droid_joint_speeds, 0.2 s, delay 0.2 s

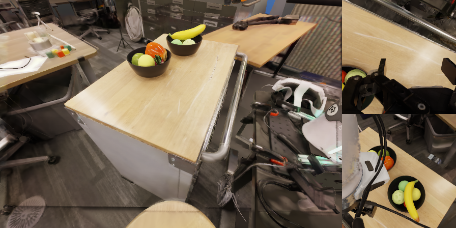R joints 1 -10 -19 -120 2 98 -41, 424 -126 210, -19 14 -97, -37 91 20, 87. Camera 370 446 305, 29 -61 -74, -91 -41 -2

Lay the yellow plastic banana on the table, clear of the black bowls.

[0.00, 0.19, -0.01, 0.16, 0.01, 0.14, -0.20, 0.00]
